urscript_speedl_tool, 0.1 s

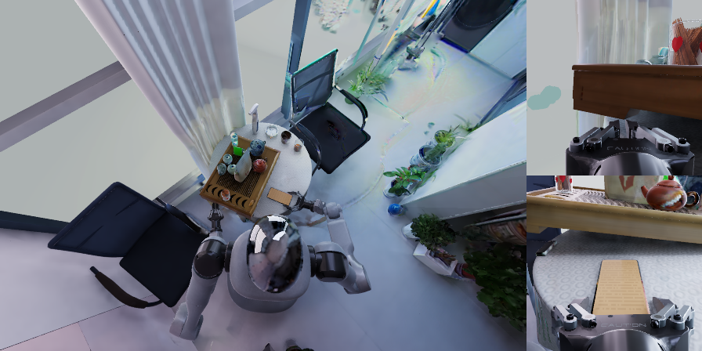R 154 1273 314, -84 41 35, 38 0 92, 89. L -278 1232 292, -13 7 99, 99 0 13, 11. Camera 1278, 1 94 35, 100 -1 0

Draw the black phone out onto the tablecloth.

speedl(in_tool([-0.004, 0.000, 0.000, -0.03, 0.02, -0.04]), a=5) # right
rq_move(14) # right
speedl(in_tool([0.000, 0.000, 0.000, 0.00, 0.00, 0.00]), a=5) # left
rq_move(227) # left
